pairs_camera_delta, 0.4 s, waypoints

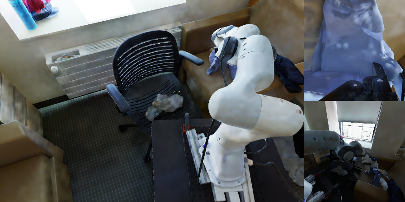R 488 -338 1442, -15 11 98, -86 -51 -7, 14. Camera 1147, 0 -54 -84

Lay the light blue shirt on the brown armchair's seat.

position x=+5 y=+10 z=+14 rotation rx=+0.3 ry=+0.0 rz=+0.0 grip=+46
